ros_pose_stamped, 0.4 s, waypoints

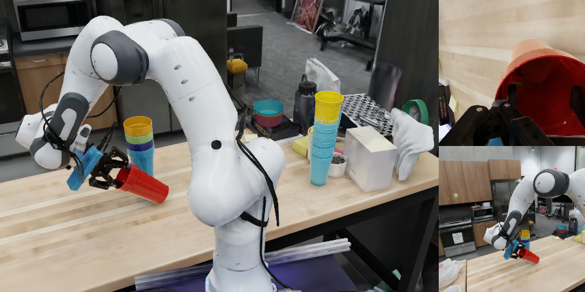R 461 196 107, 0 -77 -64, 0 64 -77, 56. Camera -673 245 867, 82 -25 -51, -29 -96 -1
pose: {position: {x: 0.4610, y: 0.1962, z: 0.1070}, orientation: {x: 0.002, y: -0.905, z: 0.425, w: 0.002}}
gripper: {position: 0.0560}

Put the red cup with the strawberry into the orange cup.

pose: {position: {x: 0.4602, y: 0.1724, z: 0.1258}, orientation: {x: 0.000, y: -0.945, z: 0.326, w: 0.000}}
gripper: {position: 0.0800}
